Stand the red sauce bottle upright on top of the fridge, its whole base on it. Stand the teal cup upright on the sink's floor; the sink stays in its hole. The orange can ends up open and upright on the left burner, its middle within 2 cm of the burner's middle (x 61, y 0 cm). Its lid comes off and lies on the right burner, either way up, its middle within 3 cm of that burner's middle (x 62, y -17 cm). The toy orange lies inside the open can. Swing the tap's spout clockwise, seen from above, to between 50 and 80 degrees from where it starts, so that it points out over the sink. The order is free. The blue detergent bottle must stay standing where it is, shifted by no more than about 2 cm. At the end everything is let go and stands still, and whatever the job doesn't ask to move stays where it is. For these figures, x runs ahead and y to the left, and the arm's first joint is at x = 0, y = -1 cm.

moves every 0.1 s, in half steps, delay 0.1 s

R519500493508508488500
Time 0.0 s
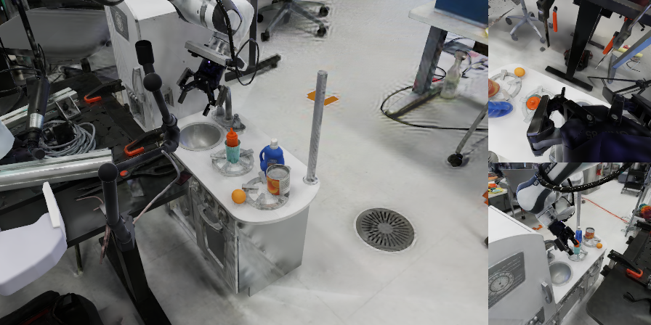C540 R460674521453571448417483552087e421560483

R540500487516516475500
R553494475521524468493
R554478459522528464493
R549468451522530464491
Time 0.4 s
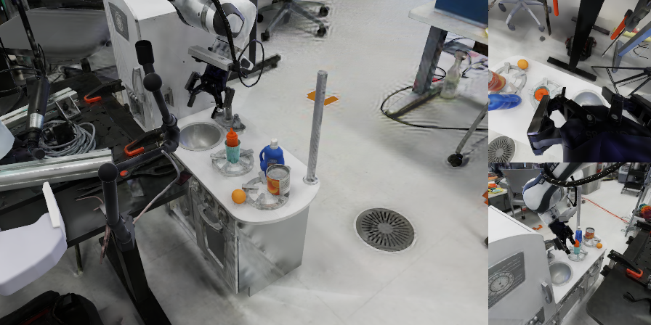C540 R470678522461583460419489557079e424553480

R538464449524532464500
R530464448524532464494
R526468449524532464500
R522468452523530468494
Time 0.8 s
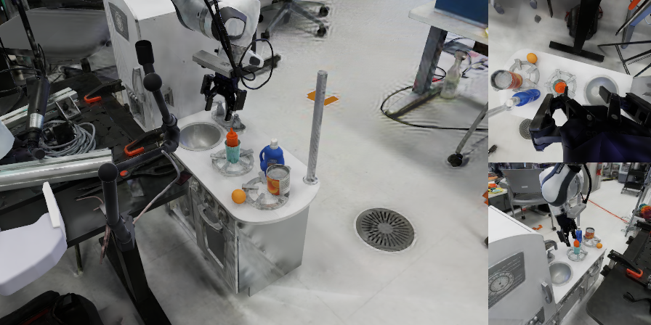C540 R481678518475594478426496567073e427538474

R517470457520526472500
R510472464516524477500
R499474472512518484500
R496476476510516486500
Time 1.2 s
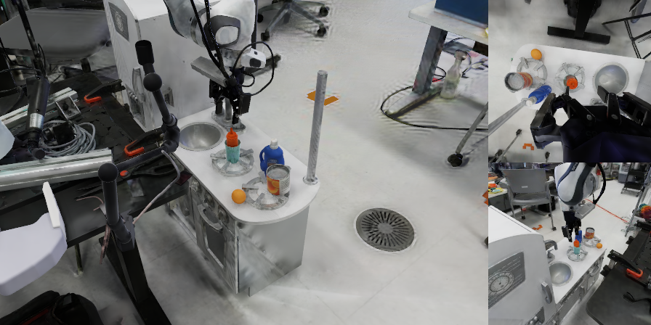C540 R487677514487599490433499574069e428530470

R497476480508514488500
R501476480508512488500
R503478479508512488500
R503478479508512488500
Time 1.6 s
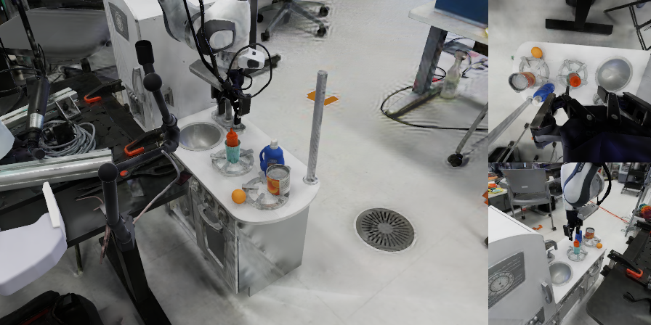C540 R489676513494600495436500577069e427528469

R503480479509512490500
R499480480507512493500
R495480483503508495500
R491480485502506498500
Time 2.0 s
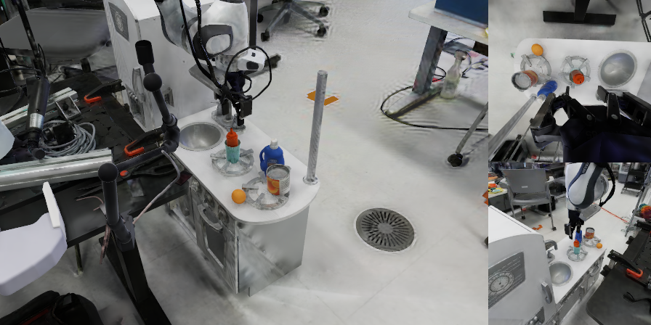C540 R491677512498600499439500579069e428527469

R488478488
R486480488
R486480488
R486480488
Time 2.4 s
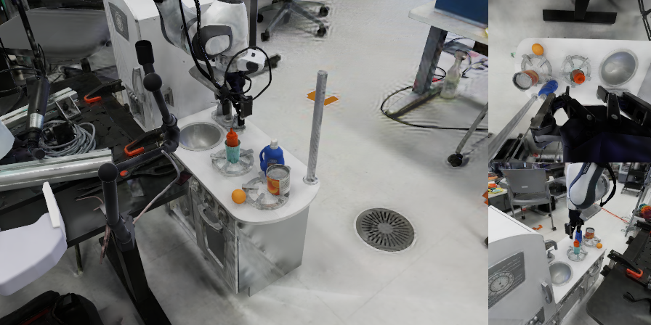C540 R491676512499600499439500580069e427526468

R488482490
R490486491
R495492495
hold
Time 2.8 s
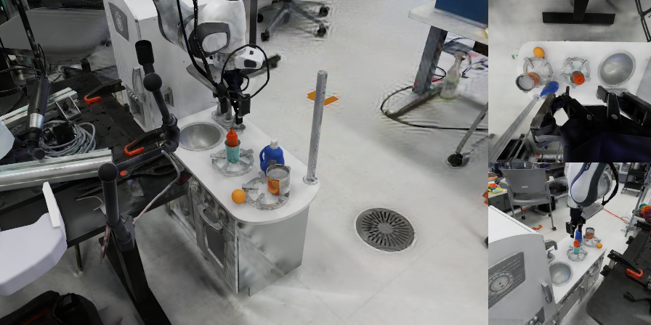C540 R490674510498600499441500581069e427523468

hold
R503506504
R503506504
R503506504
R503504504
R503504504
R504506501
R504506501
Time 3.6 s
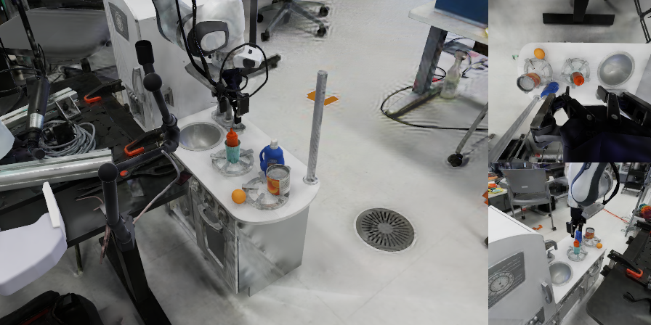C540 R489674510499600499441500581069e426523468

R504504501
R504504501
R503504504
R503504504
R503504504
R502502502
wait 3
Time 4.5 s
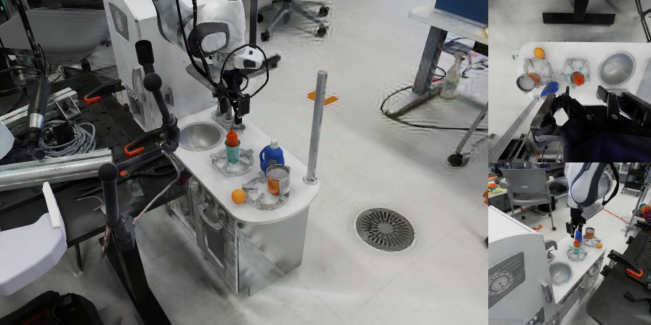C540 R490674510499600499441500581069e427524468

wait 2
R498526498
R497550496
R497552496
R502558498
R504554497
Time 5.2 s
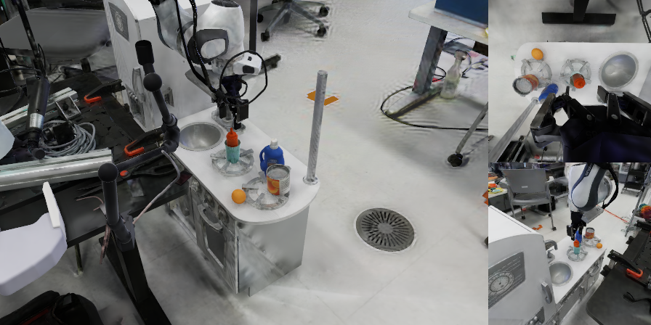C540 R488680510498600499441500581069e428528469

R506546499
R508532501
R508526501
R506522501
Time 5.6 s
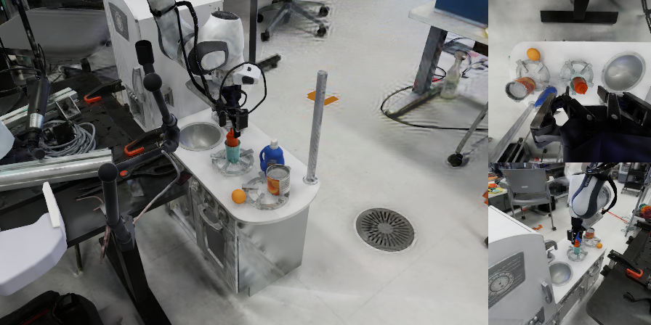C540 R488686510498600499441500581069e429533470

R506522501
R504522499
R504522499
R504522499
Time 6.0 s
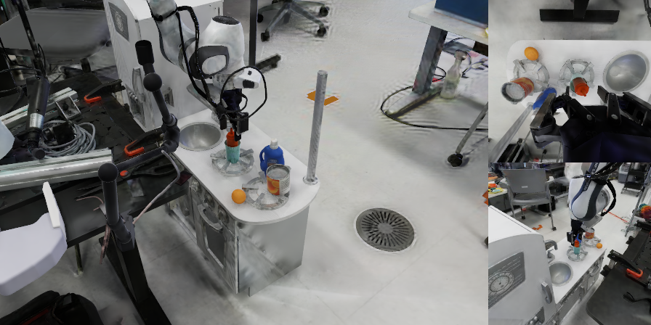C540 R489689510498600499441500581069e429535470

R504520499
R504514499
R504508499
R504504499500500500460
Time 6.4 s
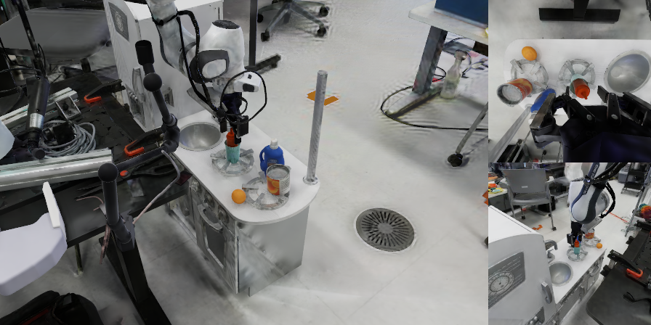C540 R489691510498600499441500581069e430537470

R504502497500500500460
R502502498500500500460
R500502498500500500460
R500500498500500500460
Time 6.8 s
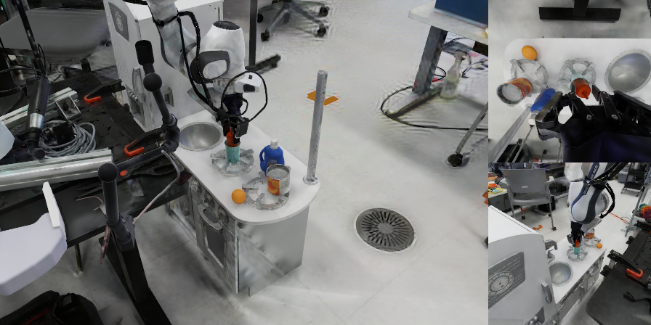C540 R489691510499600499441500581036e430538470

R500500498500500500464
R498500498500500500466
R498500498500500500466
R498500498500500500466
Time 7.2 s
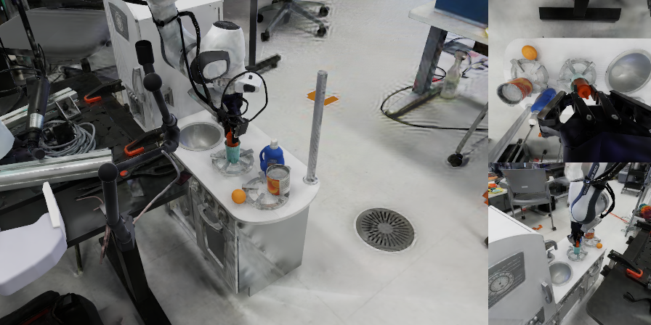C540 R489691510499600499441500581034e430537470

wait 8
R498480498
R498460498
R498414498
R498368498
R492332503
R484358499
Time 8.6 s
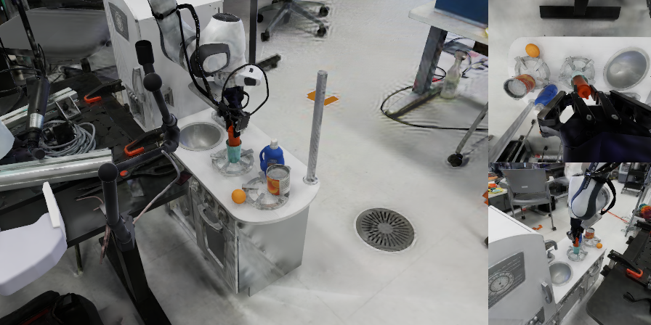C540 R492681511501600500441500581034e428530469

R471354499497500507490
R452356514495500507490
R438350531497500507490
R425344551497500507490
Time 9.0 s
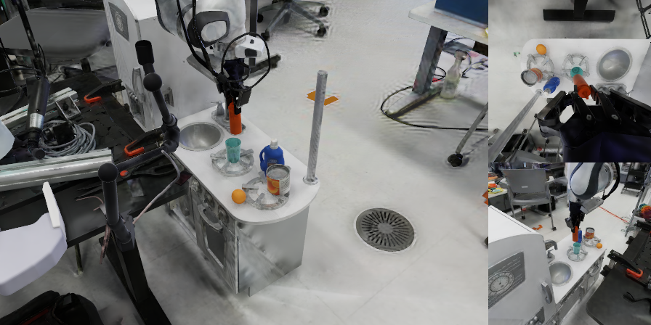C540 R490663513501600500441501581034e423516467

R436380539497500507490
R434380539497500507490
R434378541497502505490
R431366550497502505490
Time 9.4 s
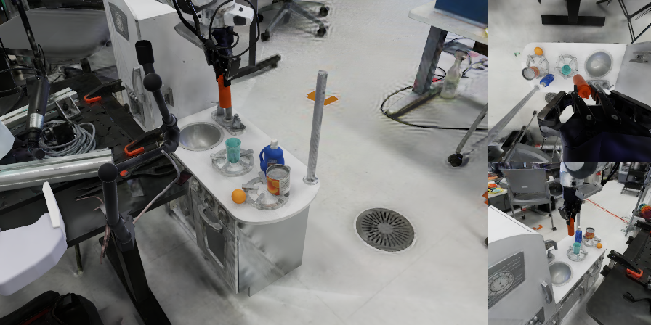C540 R483646522500600500440500580034e414504467

R426352557
R425346561
R425344559
R426346557
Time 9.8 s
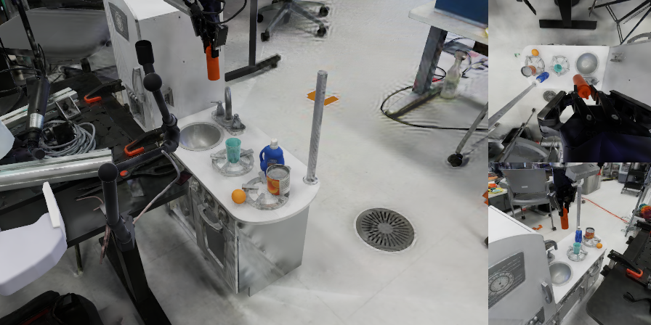C540 R474627533500600500440500580034e405494466

R428348555
R430350554
R429356562
R431360570
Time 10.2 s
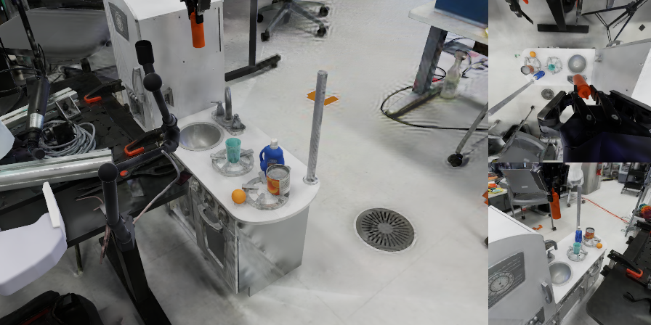C540 R464607543500600500440500580034e396487463

R435388572
R441412571
R446434568
R463454549
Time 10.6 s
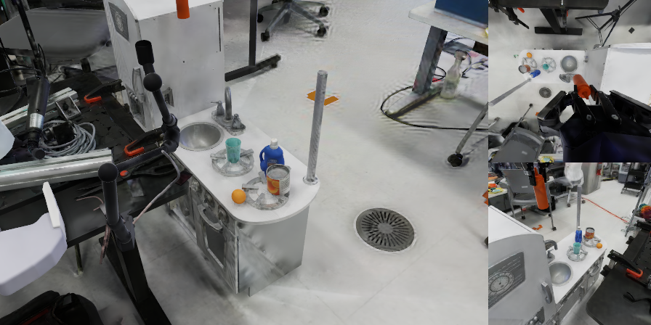C540 R454594555499600501440499580034e390484463

R464468553
R463478561
R458484574
R468488562
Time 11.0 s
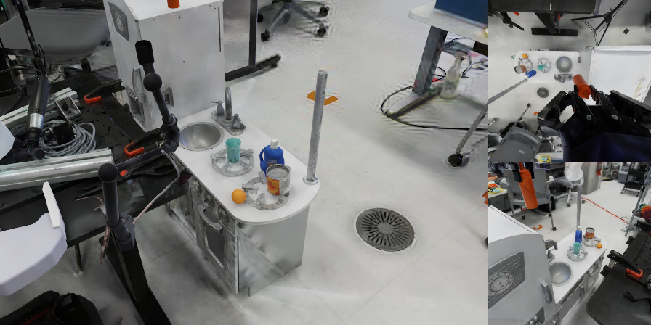C540 R447591563499600501440498580034e389485466

R468490566
R469492568
R464492577
R474492563494502499490
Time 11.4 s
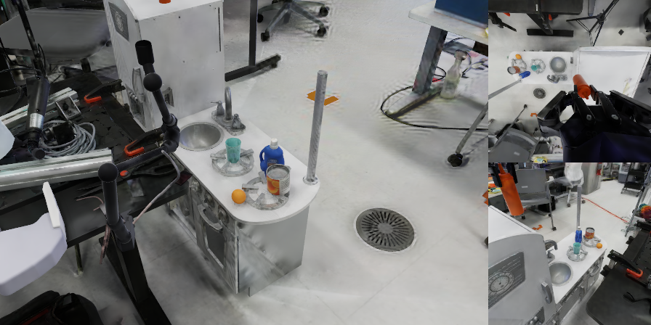C540 R439592573497600501441497580034e389488471

R476498561493502497490
R483502556493502497490
R484504551493500497490
R487504545493500497490
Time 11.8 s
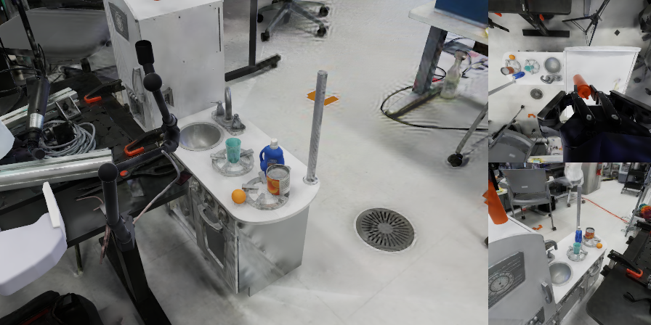C540 R433593582497600501441497580034e389492476

R497510529495502497490
R507512517495502495490
R513514506495502495490
R515512506495502495490
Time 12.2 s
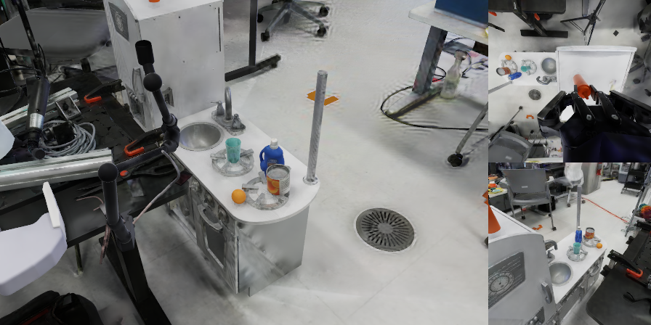C540 R431597585496600500441498580034e389494479

R515506506
R515504508
R515504508
R515506508
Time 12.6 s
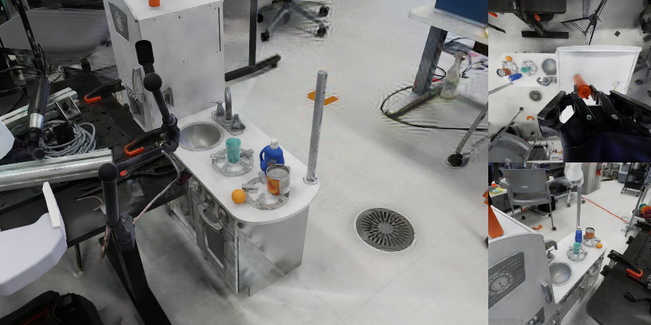C540 R431599584496600499441499581034e390495480

R516504510
R515502508
R515502508
R515502508
R515502508
R515502508
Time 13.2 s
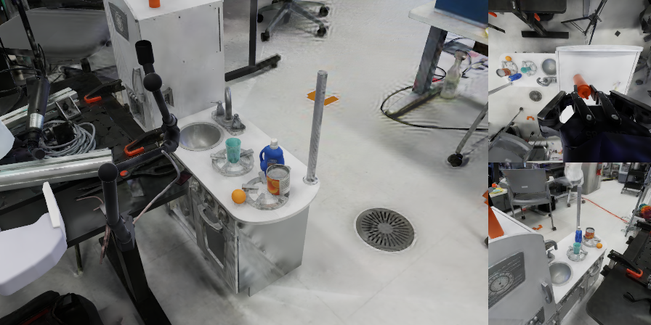C540 R431600585497600499441499581034e390496480

R513502506
R509502505500500498536
R505502503500500500536
R502502502500500500536
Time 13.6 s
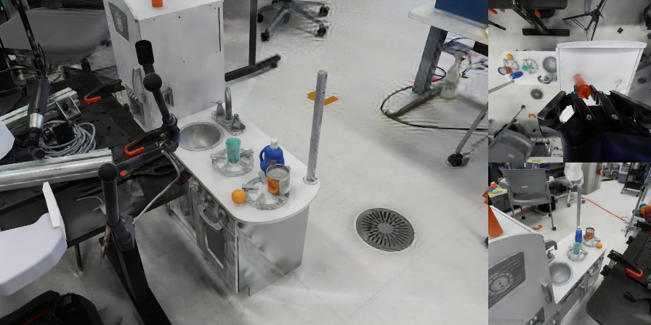C540 R433600585499600499441501581042e390497481

R500498500500500500527
R500490500502500502518
R500488500502500502508
R500488498
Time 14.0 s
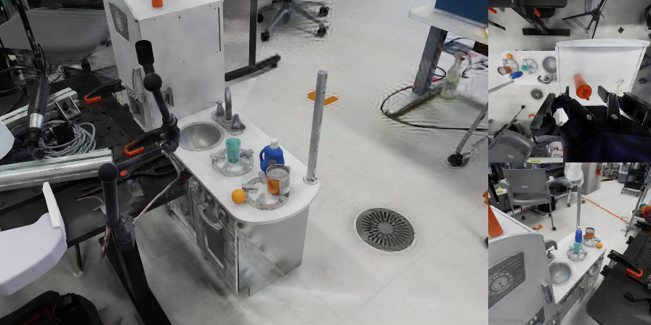C540 R433601586499600499441500581070e391497481

R497492496
R495494495
R493496495
R495496493
R495496493
R495498493
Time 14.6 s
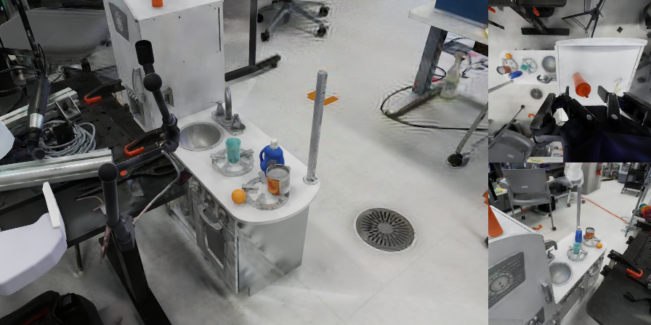C540 R434600586499600499441500581070e391497481

R495500493
R495500493
R497500494
R497500496
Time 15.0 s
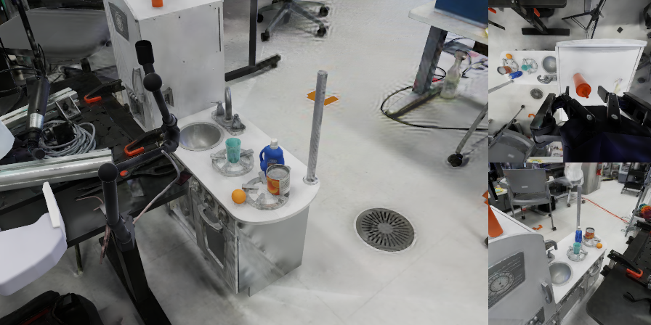C540 R433600586499600499441500581070e391497481

hold
hold
hold
hold
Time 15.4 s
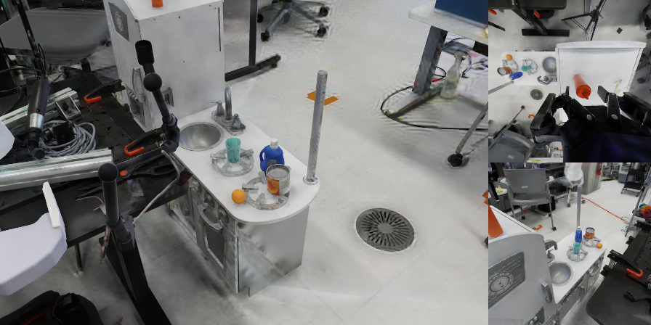C540 R433600585498600499441500581070e391496480

hold
R502462502
R502424502
R515402481
R526392463
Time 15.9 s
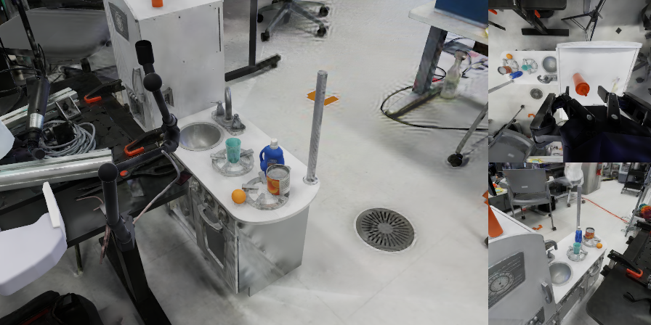C540 R433593585499600500441499581070e390494478

R541424441
R550458425
R553490414
R536504433
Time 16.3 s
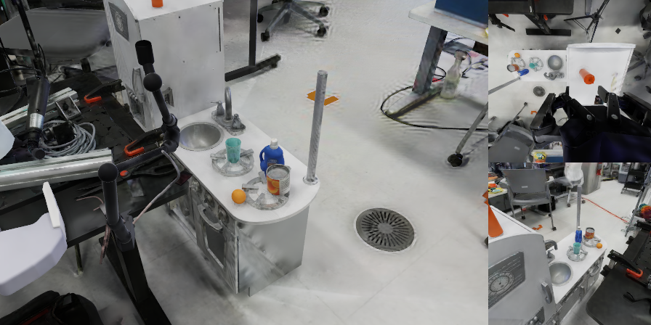C540 R441583576499600500441499581070e389489472

R534510436
R536512437
R543514432
R536510447
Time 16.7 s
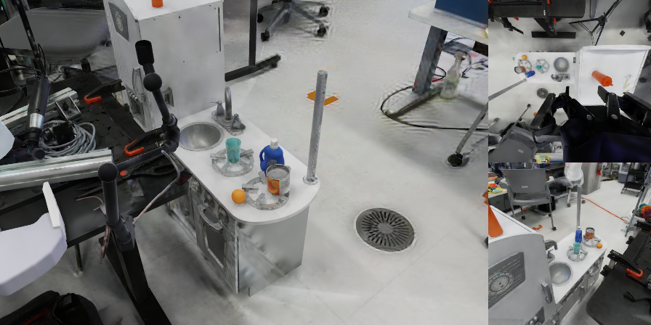C540 R447585566497600498441500581070e390486467

R536520449
R536532449
R540544445
R532536458
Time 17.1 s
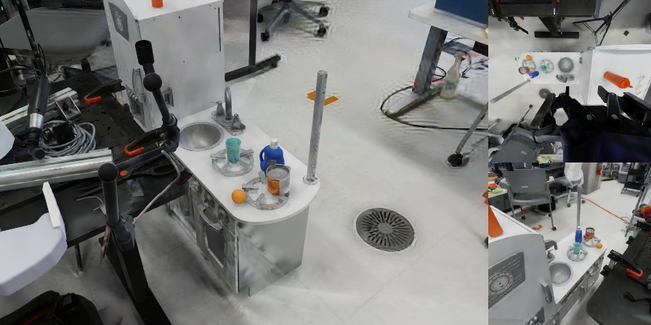C540 R453589557497600498441500581070e390485464

R530544463
R529550467
R533562464
R526550475
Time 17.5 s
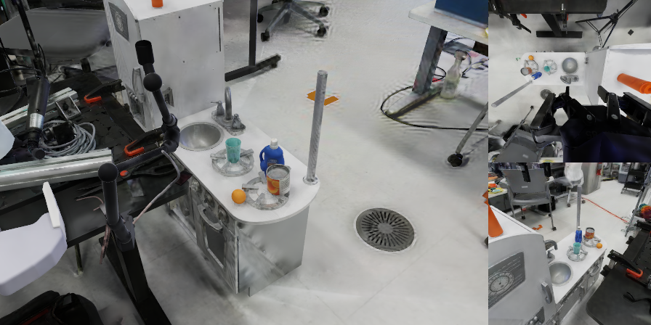C540 R457596550497600498441500581070e392485462

R531556477
R533562478
R538574475
R532562485
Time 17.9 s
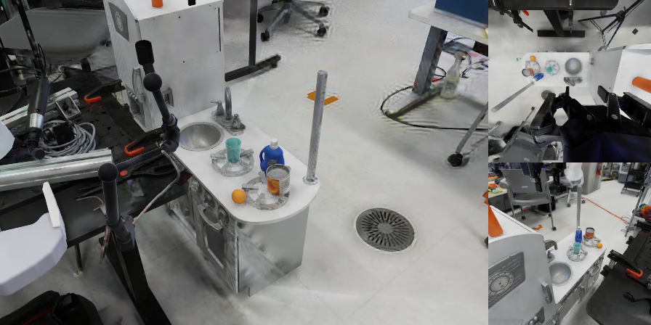C540 R461604543498600498441500581070e394485462

R536566484
R537568482
R541576477
R534562484
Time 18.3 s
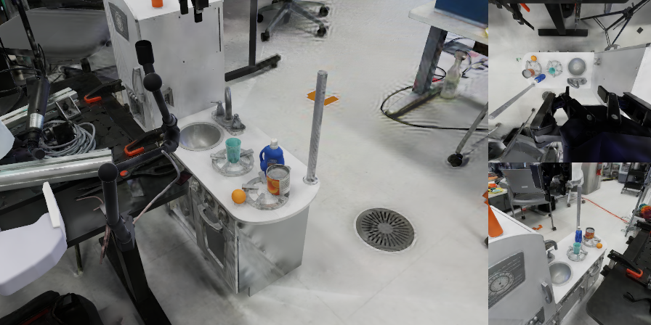C540 R465614538498600498442500581070e398488463

R536566484
R538570484
R541578479
R534564486
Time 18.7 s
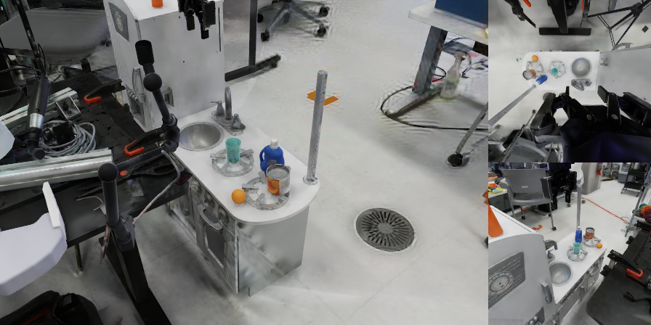C540 R469623532498600498442500581070e402491464

R538568484
R539570481
R543578477
R536564486
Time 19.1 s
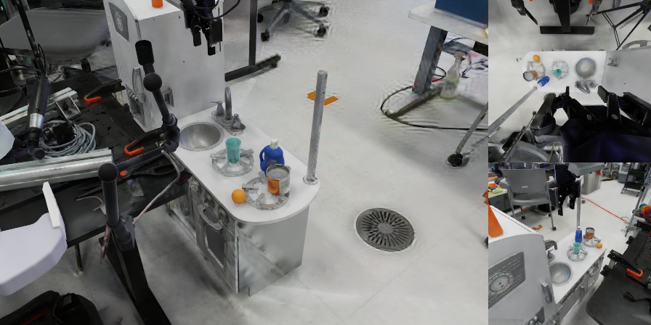C540 R473632526497600498442500581070e406494465

R536568484
R540572483
R545580478
R538566488
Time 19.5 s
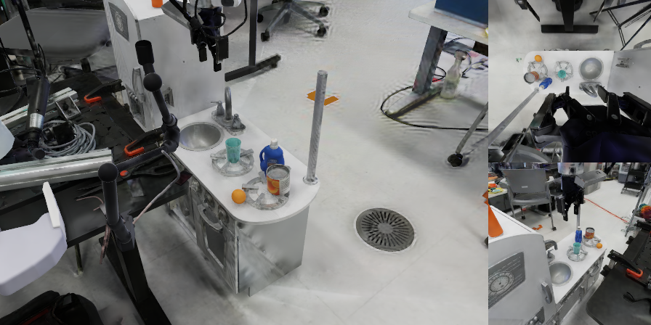C540 R477641520497600499442500581070e411499465

R542572487
R547574488
R550582484
R543568491
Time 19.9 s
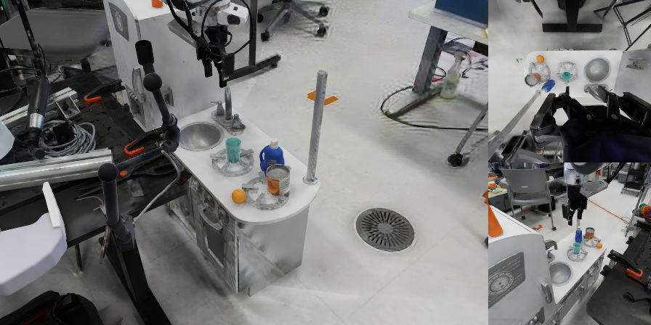C540 R481650515497600499442500581070e415504465

R545576491
R545582491
R549590488
R542576495
